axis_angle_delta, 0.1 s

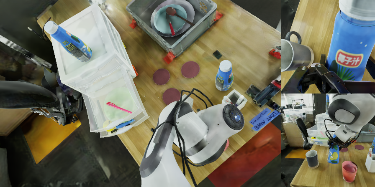R 556 -56 128, -4 55 -83, 83 -44 -33, 67. Camera 467 -203 979, 26 35 -90, 11 -94 -33

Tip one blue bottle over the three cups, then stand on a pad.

position: 3.9 2.4 3.4; rotation: 0.57 -0.82 -0.03 25.1; gripper: 2.7
